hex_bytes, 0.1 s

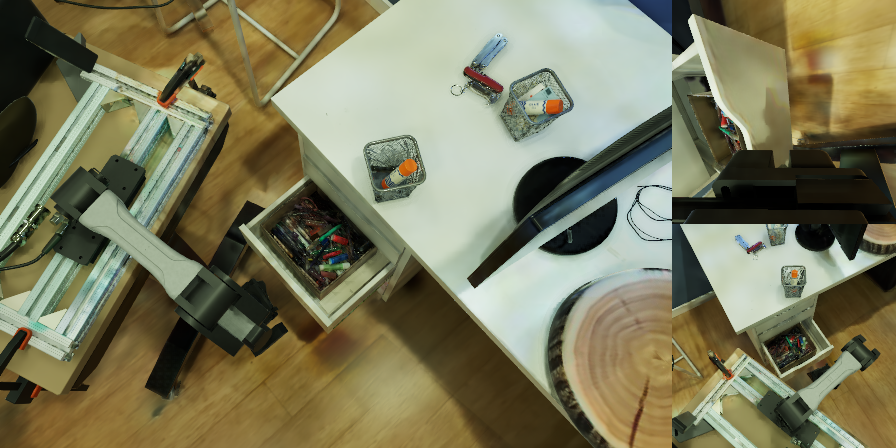R -176 1320 248, 41 85 33, -69 52 -50, 0. Camera 1031, 0 96 29, 100 0 0

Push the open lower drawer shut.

8028037FD800800800FFF
